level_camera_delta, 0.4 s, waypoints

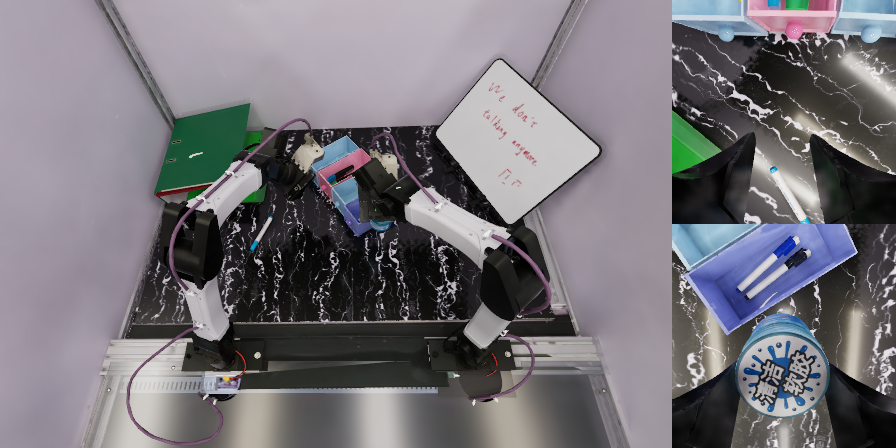R 83 803 519, 0 79 61, 100 -3 4, 62. L -152 836 632, 38 80 45, 61 15 -78, 44. Camera 955, -4 85 52, 100 4 0

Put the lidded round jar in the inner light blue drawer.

R469463553509483507459 L457504478499482496501
